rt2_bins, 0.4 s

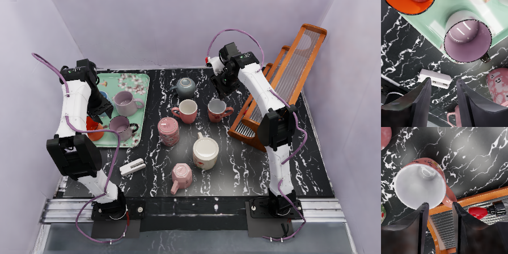R 447 -119 156, 30 25 -92, 65 -76 0, 33. L 311 363 192, 15 18 -97, 71 -70 -2, 33. Camera -179 20 953, 50 1 -86, 0 -100 -1

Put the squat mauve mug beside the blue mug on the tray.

1 128 128 128 128 128 128 160 128 128 128 128 128 128 159
